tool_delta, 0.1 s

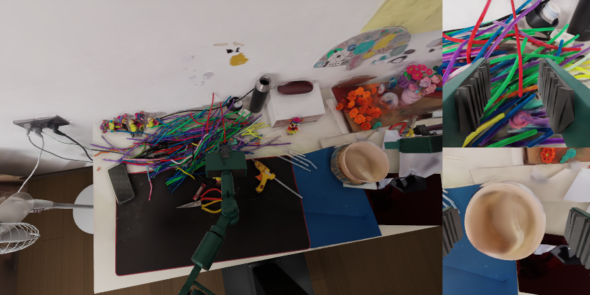R 611 705 221, -7 96 26, 99 3 14, 80. L 16 874 278, -4 49 87, 100 1 4, 37. Camera 966, 0 96 28, 100 0 0

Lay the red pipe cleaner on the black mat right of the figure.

R500500500 L497501499500500500499
